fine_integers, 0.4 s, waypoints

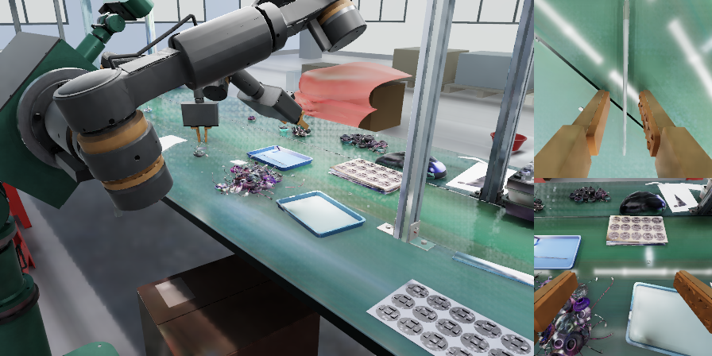R 537 -148 219, 79 0 -61, 0 -100 0, 71. L 631 480 14, 1 -1 -100, 72 -69 2, 20. Camera -172 -891 479, 59 71 -38, 77 -64 0
53691,-14817,21855,28176,79,13850,7131,63144,48027,1406,28732,12304,103,1975

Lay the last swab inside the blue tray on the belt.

53636,-14646,21636,28158,135,13858,7159,63189,48023,1055,28752,12252,95,1430
